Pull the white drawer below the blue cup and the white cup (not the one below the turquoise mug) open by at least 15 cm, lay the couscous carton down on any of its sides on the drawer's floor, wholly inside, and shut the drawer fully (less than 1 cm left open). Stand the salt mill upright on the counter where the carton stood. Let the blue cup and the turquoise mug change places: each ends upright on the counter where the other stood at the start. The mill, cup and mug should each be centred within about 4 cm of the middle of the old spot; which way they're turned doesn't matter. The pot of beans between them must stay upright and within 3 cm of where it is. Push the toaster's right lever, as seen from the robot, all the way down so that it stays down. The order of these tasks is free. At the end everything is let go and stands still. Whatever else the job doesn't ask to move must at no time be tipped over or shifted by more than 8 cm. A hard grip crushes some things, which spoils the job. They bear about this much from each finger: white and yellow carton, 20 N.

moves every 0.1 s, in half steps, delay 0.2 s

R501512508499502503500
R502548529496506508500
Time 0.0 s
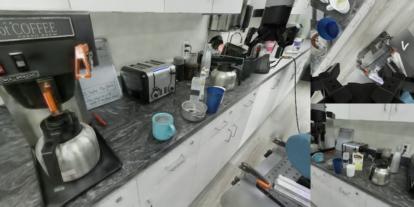C529 R597537393501600496598498481085

R507600557491512516500
R513652576485516524500
R523686579483522529500
R530706570485526535500
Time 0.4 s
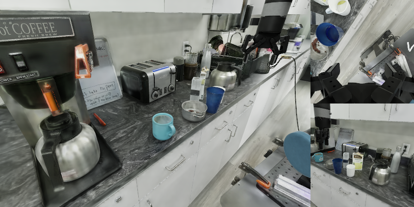C529 R598551402492599493597506476085

R537712551488528538500
R538702529490528539500
R532678508491528537500
R523644494494526532500
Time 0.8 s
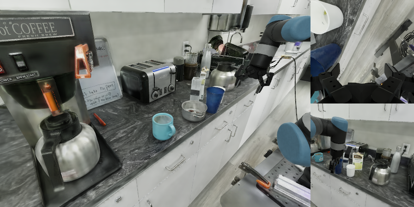C529 R604587413469594488588524459085

R514606487498522526500
R509564489500514517500
R503530490499506509500
R501510496
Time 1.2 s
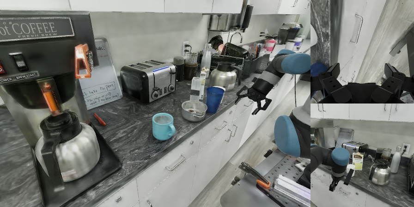C529 R607607412453588492577536448085

R498504494
R498504494
R499502496
R499502496
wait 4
R499514504499502503500
R499550515497508510500
R496596525494514519500
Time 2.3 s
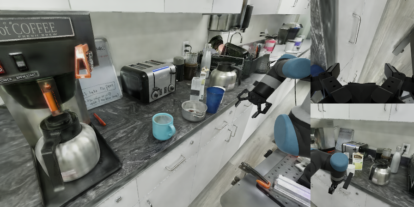C529 R607609412451587492576538447085

R492630526492518526500
R487636517492520526500
R485620505493518523500
R487580498495514516500
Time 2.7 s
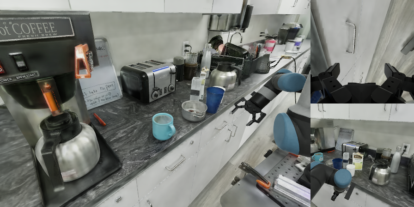C529 R606629416439579494564545438085

R493538498499506509500
R498508501
hold
hold
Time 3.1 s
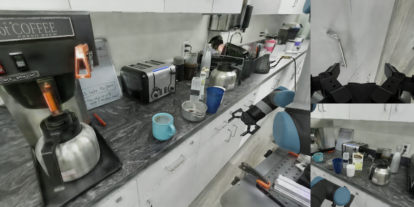C529 R604639416433574496557549434085

hold
R496508508
R491514516
R484520522
R487514517
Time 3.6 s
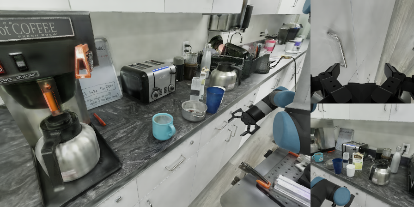C529 R604640417433574497557549434085

R490518514
R491522511
R491520511
R492518509
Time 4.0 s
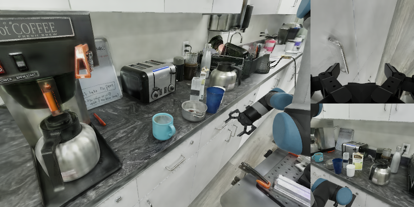C529 R602643419433574497557549434085

R492516509
R499514503
R503506497
R513500487
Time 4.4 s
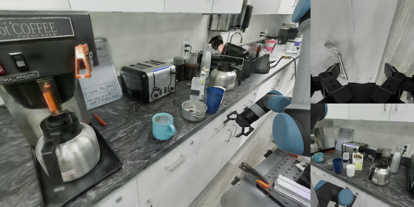C529 R601647420433574497557549434085

R517500481
R516500484
R517500481
R518500479
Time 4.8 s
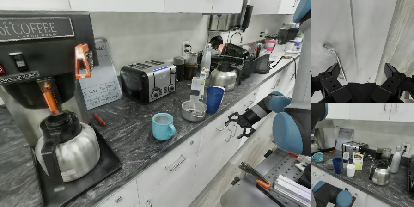C529 R603647418433574497557549434085

R523500473
R523500475
R523500475
R524500473
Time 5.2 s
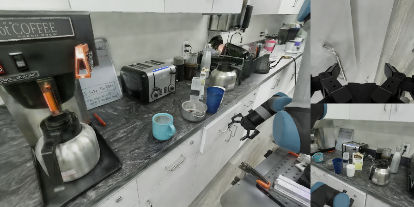C529 R606647414433574497557549434085

R520500478
R520500478
R520500478
R523500473
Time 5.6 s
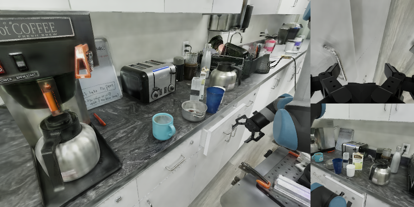C529 R610647410433574497557549434085

R523500473
R521500476
R517488481
R513478487
